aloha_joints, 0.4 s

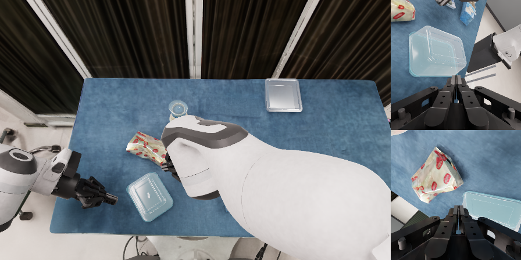R joints -1 12 37 -143 94 158 -42, 382 82 100, 8 65 -76, -82 -39 -42, 2. L joints 55 8 -27 -152 -37 112 62, 279 242 102, -22 -79 -57, -69 -29 67, 1. Camera 189 -20 864, 39 2 -92, 3 -100 -1
[0.959, 0.144, -0.476, -2.658, -0.639, 1.957, 1.082, 0.01, -0.010, 0.211, 0.648, -2.502, 1.642, 2.750, -0.741, 0.02]

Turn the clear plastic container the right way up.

[0.956, 0.175, -0.477, -2.643, -0.649, 1.973, 1.079, 0.00, 0.006, 0.240, 0.630, -2.481, 1.643, 2.750, -0.748, 0.00]
